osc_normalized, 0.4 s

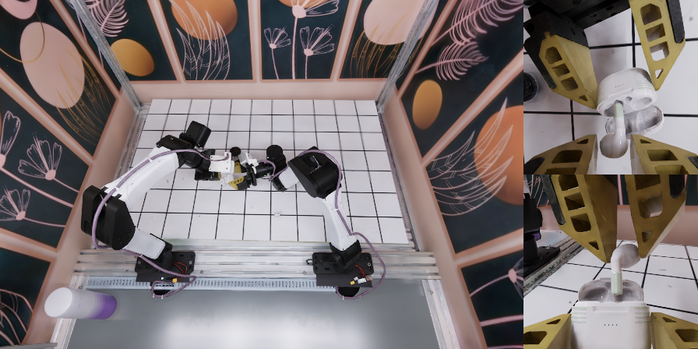R 282 87 103, -27 96 -1, 96 27 -1, 45. L 281 123 144, 19 -37 -91, -97 6 -23, 15. Camera -186 -53 947, 49 2 -87, 1 -100 -2

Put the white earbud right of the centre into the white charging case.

[0.000, 0.000, 0.000, 0.000, 0.000, 0.000, 0.34, 0.000, -0.003, 0.000, 0.000, 0.000, 0.000, 0.75]
